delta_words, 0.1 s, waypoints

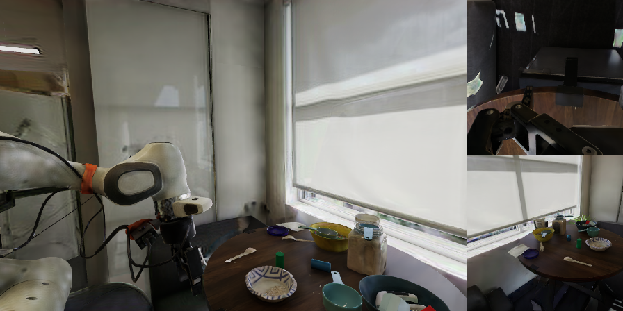R -108 351 508, 20 97 -11, -51 20 84, 88. Camera 454, 0 8 100, 100 2 0

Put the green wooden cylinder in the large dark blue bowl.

R right 4 up 1 away 4 close 32
